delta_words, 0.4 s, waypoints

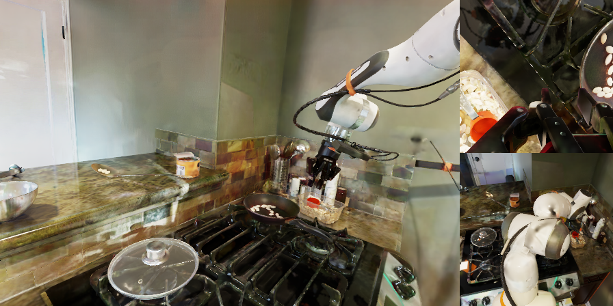R 333 254 807, -26 97 -2, -94 -25 -24, 36. Camera 425, 1 19 98, 100 -8 0

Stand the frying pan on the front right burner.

R left 33 down 1 near 34 tipnear 4 cw 12 tipleft 5 close 1
